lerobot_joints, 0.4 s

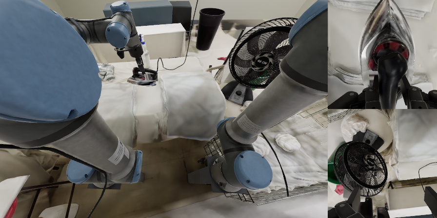R joints 1 -93 28 -23 -62 88, 261 -538 721, 47 3 -88, -3 100 2, 87. L joints -88 -96 -100 -71 84 -105, 539 157 233, 6 -11 -99, 96 28 3, 31. Camera -49 3 660, 57 3 -82, 3 -100 -1
{"right_j1.pos": 1.0, "right_j2.pos": -93.0, "right_j3.pos": 27.6, "right_j4.pos": -23.3, "right_j5.pos": -61.9, "right_j6.pos": 88.3, "right_grip.pos": 100, "left_j1.pos": -88.4, "left_j2.pos": -95.5, "left_j3.pos": -100.0, "left_j4.pos": -71.2, "left_j5.pos": 83.7, "left_j6.pos": -105.4, "left_grip.pos": 35}

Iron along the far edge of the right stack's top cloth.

{"right_j1.pos": 1.0, "right_j2.pos": -93.0, "right_j3.pos": 27.6, "right_j4.pos": -23.3, "right_j5.pos": -61.9, "right_j6.pos": 88.3, "right_grip.pos": 100, "left_j1.pos": -74.6, "left_j2.pos": -101.3, "left_j3.pos": -101.9, "left_j4.pos": -66.3, "left_j5.pos": 79.4, "left_j6.pos": -84.9, "left_grip.pos": 0}
